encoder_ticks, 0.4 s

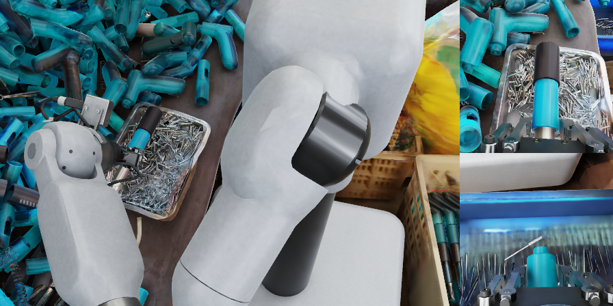R joints -74 0 -39 86 6 18 -8, 56 -501 -128, 2 26 -97, 100 -8 0, 34. L joints 27 -39 27 -116 -13 37 54, 317 15 86, -5 -59 -80, -100 8 0, 30. Camera -6 581 992, 13 -55 -82, -97 -23 0
1201,2048,1609,3027,2115,2254,1960,34,2359,1602,2355,729,1895,2473,2667,30

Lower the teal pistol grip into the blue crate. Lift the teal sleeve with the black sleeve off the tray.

1218,2168,1618,2868,2074,2294,1940,0,2245,1568,2539,696,1778,2522,2495,0
